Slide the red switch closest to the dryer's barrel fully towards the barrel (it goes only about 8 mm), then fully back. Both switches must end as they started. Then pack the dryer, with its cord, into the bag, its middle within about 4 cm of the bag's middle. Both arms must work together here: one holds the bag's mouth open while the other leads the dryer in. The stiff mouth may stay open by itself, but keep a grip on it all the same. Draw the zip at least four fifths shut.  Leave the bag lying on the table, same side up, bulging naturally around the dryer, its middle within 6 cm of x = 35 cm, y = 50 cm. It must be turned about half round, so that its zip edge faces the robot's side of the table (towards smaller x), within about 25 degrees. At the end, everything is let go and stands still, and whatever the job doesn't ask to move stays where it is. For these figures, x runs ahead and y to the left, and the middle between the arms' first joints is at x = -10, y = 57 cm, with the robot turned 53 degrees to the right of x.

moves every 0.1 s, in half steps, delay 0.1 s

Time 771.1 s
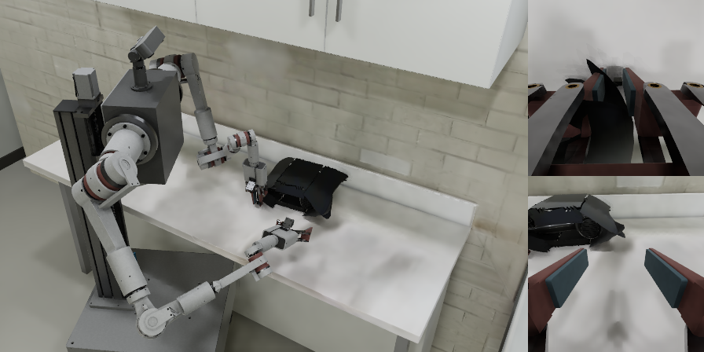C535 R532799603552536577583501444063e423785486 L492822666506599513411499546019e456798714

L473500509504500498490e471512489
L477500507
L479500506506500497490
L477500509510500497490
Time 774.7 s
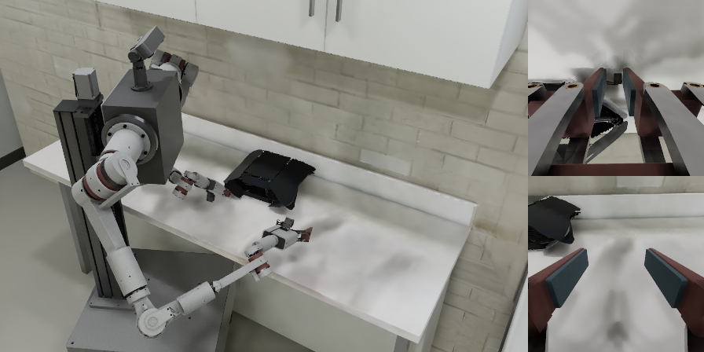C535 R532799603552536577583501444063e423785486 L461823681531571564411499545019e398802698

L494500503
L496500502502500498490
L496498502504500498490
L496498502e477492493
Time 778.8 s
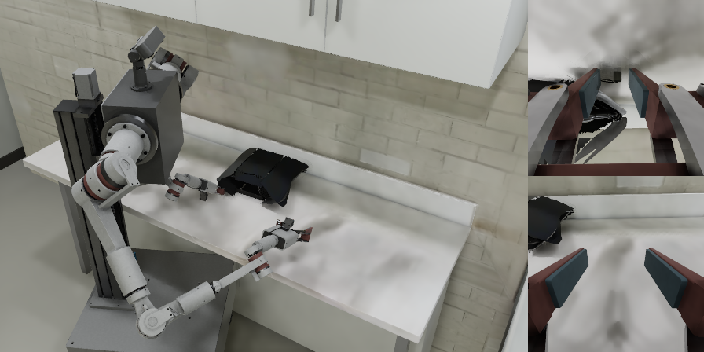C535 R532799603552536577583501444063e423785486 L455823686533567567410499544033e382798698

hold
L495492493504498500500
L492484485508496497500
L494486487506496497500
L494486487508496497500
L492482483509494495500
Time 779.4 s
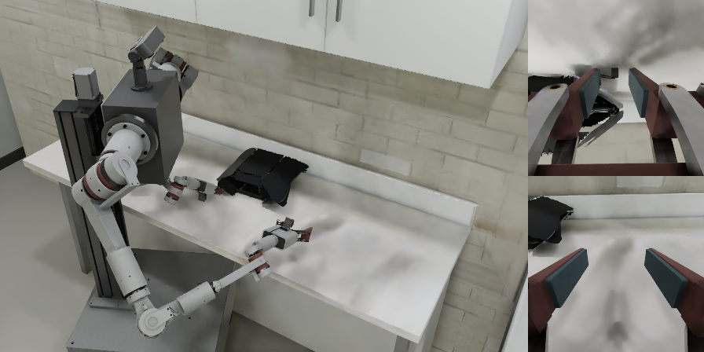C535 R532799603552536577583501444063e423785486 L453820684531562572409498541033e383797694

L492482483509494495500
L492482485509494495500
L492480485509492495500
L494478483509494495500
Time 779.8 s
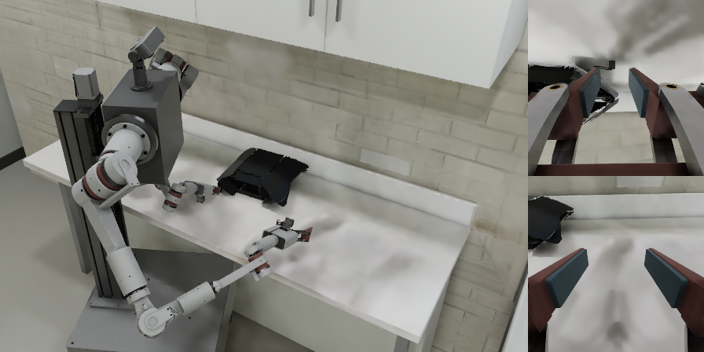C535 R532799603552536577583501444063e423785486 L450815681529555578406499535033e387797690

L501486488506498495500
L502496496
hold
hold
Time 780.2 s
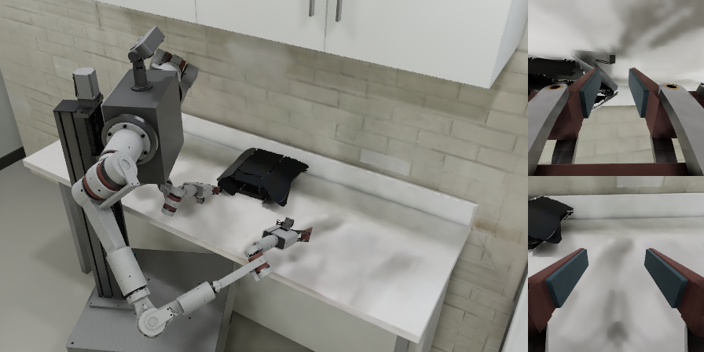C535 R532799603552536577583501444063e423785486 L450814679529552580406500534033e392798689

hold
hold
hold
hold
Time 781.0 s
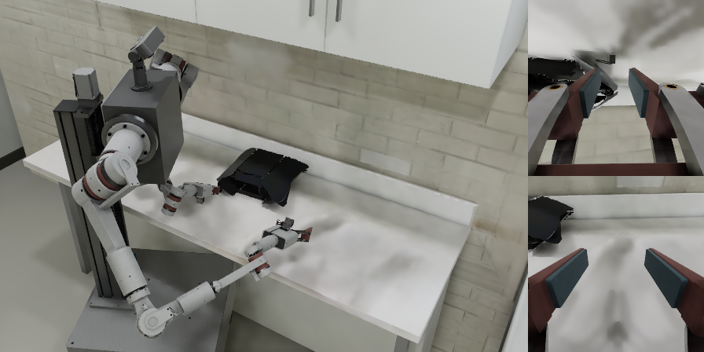C535 R532799603552536577583501444063e423785486 L450814679529552580406500534033e392798689

hold
hold
hold
hold
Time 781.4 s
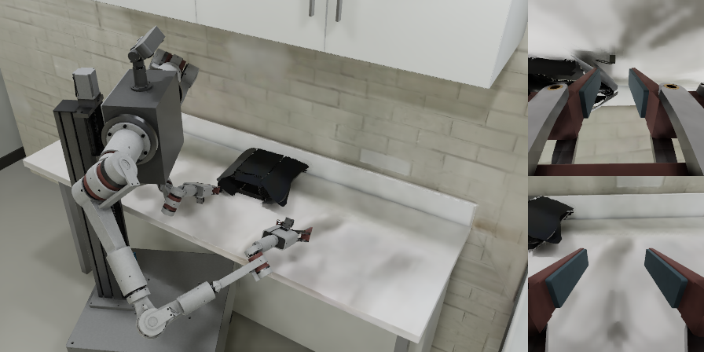C535 R532799603552536577583501444063e423785486 L450814679529552580406500534033e392798689

done
